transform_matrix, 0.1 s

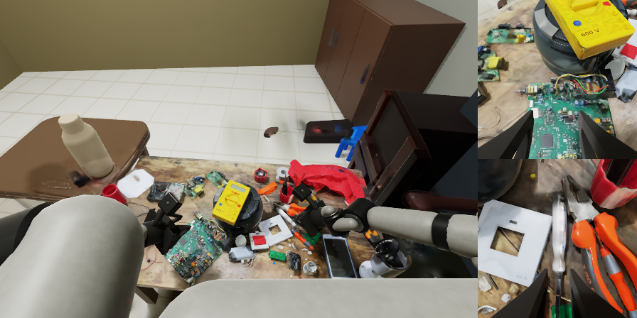R 457 -130 54, 41 39 -83, 65 -76 -4, 19. L 396 221 146, 58 -53 -62, -71 -70 -7, 39. Base. Camera 66 59 746, 69 1 -72, 0 -100 -1
right matrix: 0.647 0.645 0.406 0.457 0.515 -0.763 0.392 -0.130 0.562 -0.045 -0.826 0.054; gripper: 0.019
left matrix: 0.391 -0.713 0.582 0.396 -0.482 -0.697 -0.531 0.221 0.784 -0.073 -0.616 0.146; gripper: 0.039
base: 0.000 0.000 0.000

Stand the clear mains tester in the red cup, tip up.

right matrix: 0.642 0.645 0.414 0.462 0.513 -0.763 0.394 -0.129 0.570 -0.040 -0.820 0.050; gripper: 0.020
left matrix: 0.391 -0.715 0.580 0.396 -0.483 -0.696 -0.532 0.221 0.784 -0.072 -0.617 0.146; gripper: 0.040
